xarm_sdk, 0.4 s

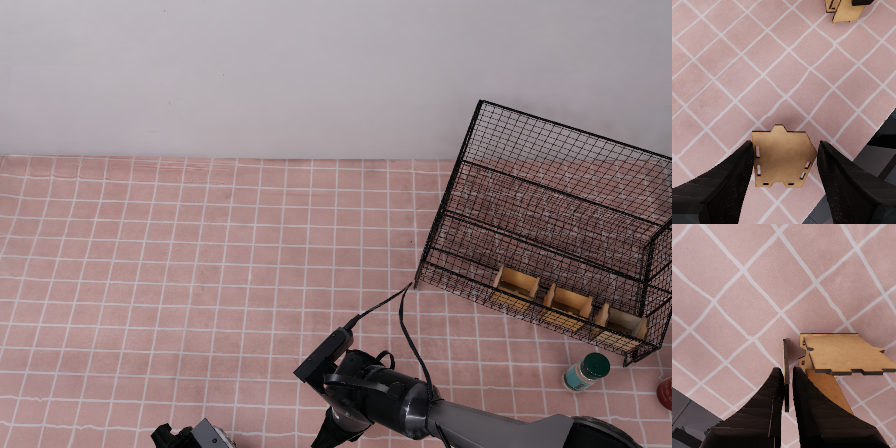R 173 -20 47, -2 -2 -100, 73 -68 0, 9. L 119 160 64, 33 -36 -87, -74 -67 0, 51. Camera 18 8 939, 47 0 -88, 0 -100 1
right.set_servo_cartesian([173.4, -19.8, 47.3, 179.9, 1.7, 47.2])
right.set_gripper_position(75)
left.set_servo_cartesian([118.7, 159.7, 63.8, -179.8, -29.0, -48.3])
left.set_gripper_position(430)

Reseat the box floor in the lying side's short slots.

right.set_servo_cartesian([175.4, -17.1, 52.6, 180.0, -0.2, 47.2])
right.set_gripper_position(69)
left.set_servo_cartesian([118.7, 159.5, 63.9, -179.8, -28.9, -48.3])
left.set_gripper_position(336)
